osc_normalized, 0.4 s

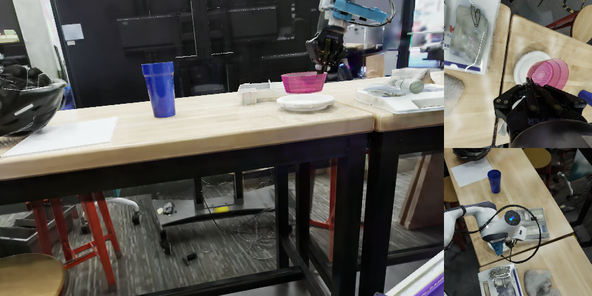R 492 -89 82, 5 25 -97, 19 95 25, 3. Camera -78 578 173, 82 -48 -32, -53 -85 -8

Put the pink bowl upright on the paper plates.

[-0.004, -0.008, -0.105, 0.000, 0.000, 0.000, 1.00]
